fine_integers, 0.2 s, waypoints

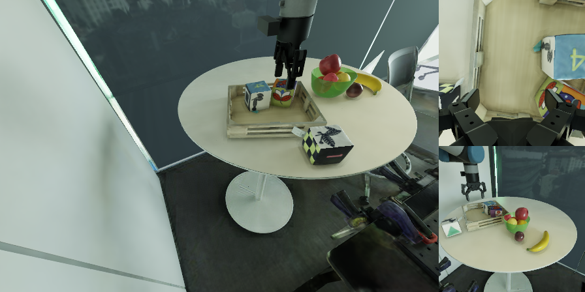R 578 151 150, 0 0 -100, 94 -35 0, 85. Camera 218 511 379, 66 -24 -72, -42 -90 -9
57825,15146,14953,-25747,-17959,15,8457

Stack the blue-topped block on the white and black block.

67671,14931,11953,-25359,-18503,16,8465
